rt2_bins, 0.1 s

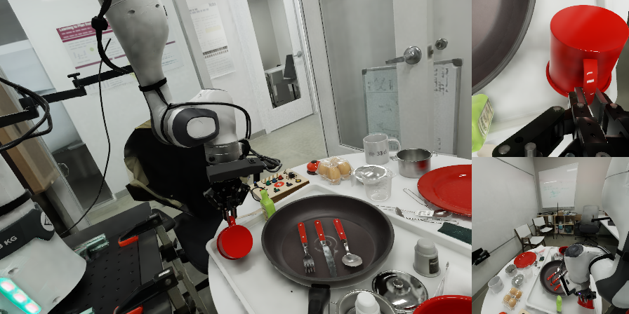R 382 125 119, -21 -4 -98, -97 14 20, 13. Camera 240 -477 510, 31 89 -35, 87 -41 -28

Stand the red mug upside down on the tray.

0 128 130 124 114 128 127 255
